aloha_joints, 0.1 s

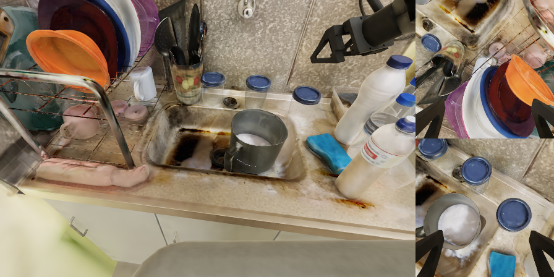R joints -118 57 -107 -89 107 32 -12, 524 -225 265, 61 29 -74, 42 -91 -1, 89. L joints -128 56 -91 -74 21 -48 -83, 443 213 421, 31 -1 -95, -50 85 -17, 89. Torso joints 602. Base. Camera 65 60 462, 70 -2 -72, -1 -100 1
[-2.232, 0.978, -1.591, -1.293, 0.369, -0.842, -1.455, 0.99, -2.062, 0.996, -1.859, -1.557, 1.864, 0.557, -0.214, 0.99, 0.602, 0.000, 0.000, 0.000]

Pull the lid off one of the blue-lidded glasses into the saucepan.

[-2.237, 0.975, -1.598, -1.303, 0.386, -0.819, -1.466, 1.00, -2.062, 0.996, -1.859, -1.557, 1.864, 0.557, -0.214, 0.99, 0.602, 0.000, 0.000, 0.000]
